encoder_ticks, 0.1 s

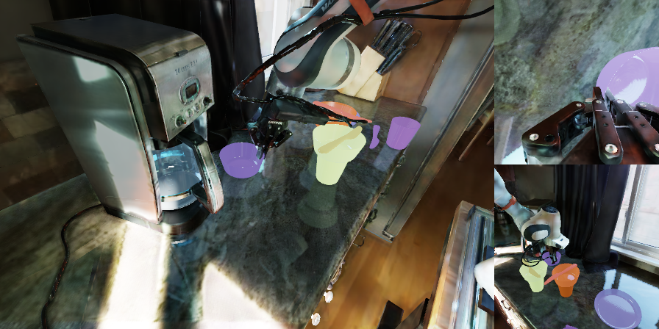R joints 10 14 -3 -127 25 149 16, 582 101 43, 13 23 -96, 48 83 27, 2. Camera 256 535 420, 52 -60 -61, -75 -66 1
2162,2207,2017,607,2336,3747,2230,2

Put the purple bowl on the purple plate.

2161,2161,2003,613,2305,3694,2255,0
